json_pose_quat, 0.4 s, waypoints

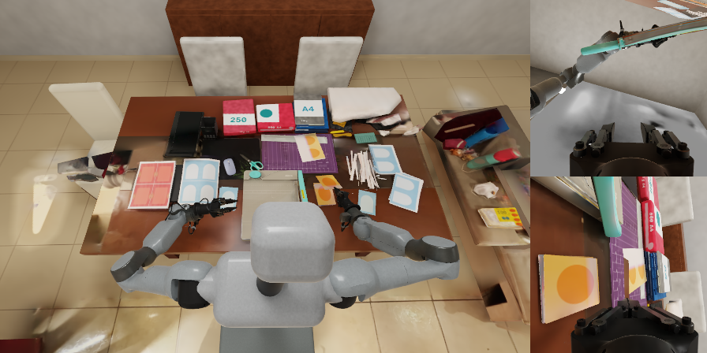R 540 -360 115, 87 23 -43, 45 -2 89, 2. L 377 145 273, 4 -96 28, 96 -5 -28, 40. Camera -114 13 1398, 49 0 -87, 0 -100 0
{"right": {"position": [0.540, -0.360, 0.115], "rotation": [0.296, 0.559, 0.634, 0.444], "gripper": 0.002}, "left": {"position": [0.377, 0.145, 0.273], "rotation": [0.490, 0.347, 0.487, -0.635], "gripper": 0.040}}

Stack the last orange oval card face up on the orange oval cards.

{"right": {"position": [0.519, -0.351, 0.103], "rotation": [0.322, 0.553, 0.639, 0.426], "gripper": 0.000}, "left": {"position": [0.375, 0.151, 0.274]}}
